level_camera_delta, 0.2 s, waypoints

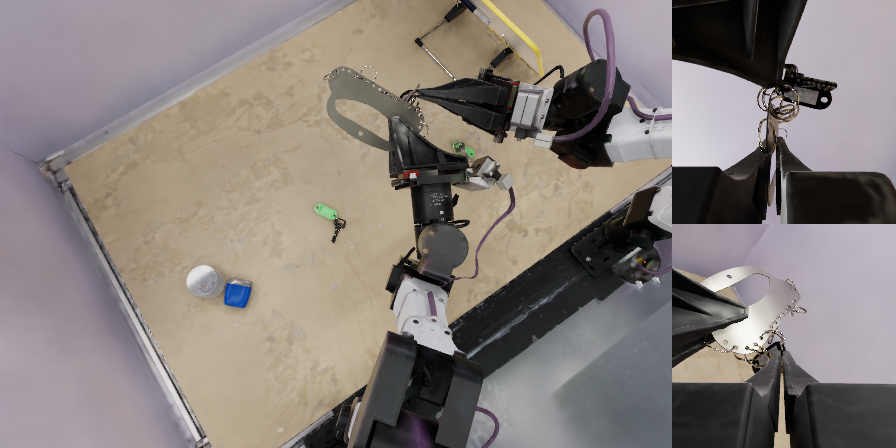R 130 525 320, -98 -22 -3, 12 -63 77, 2. L 91 538 280, -10 -25 96, -18 96 23, 5. Camera 809, 0 97 24, 100 0 0

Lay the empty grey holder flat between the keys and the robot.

R499499498498499500498 L510497502501504501495
